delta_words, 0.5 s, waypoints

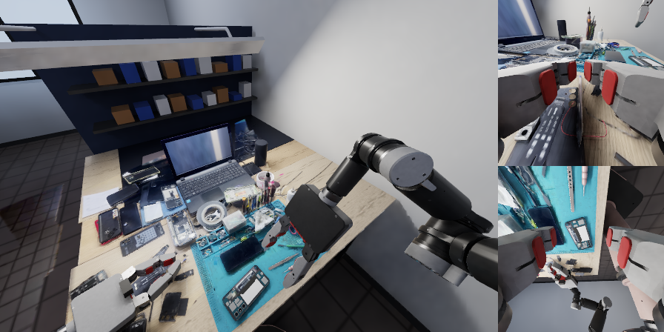R 87 565 227, -40 90 -19, 41 -1 -91, 106. L -264 650 266, 66 24 72, 73 2 -68, 22. Base. Camera 691, 0 62 78, 100 0 0

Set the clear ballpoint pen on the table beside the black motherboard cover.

R right 0 tipaway 0 L down 18 tipleft 1 close 2 B500500500
